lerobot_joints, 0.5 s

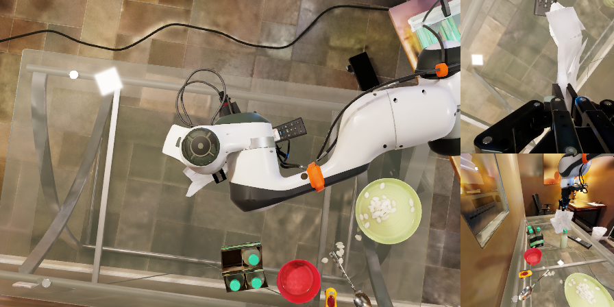R joints 8 47 -25 -56 19 100 -16, 757 -74 249, -1 2 -100, -6 100 2, 9. Camera 728 -5 1508, -1 -5 -100, -93 37 -1
{"j1.pos": 8.3, "j2.pos": 47.1, "j3.pos": -25.4, "j4.pos": -56.4, "j5.pos": 19.3, "j6.pos": 100.4, "j7.pos": -16.1, "grip.pos": 10}

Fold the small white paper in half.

{"j1.pos": 8.1, "j2.pos": 45.1, "j3.pos": -24.3, "j4.pos": -59.2, "j5.pos": 20.8, "j6.pos": 101.0, "j7.pos": -15.7, "grip.pos": 0}
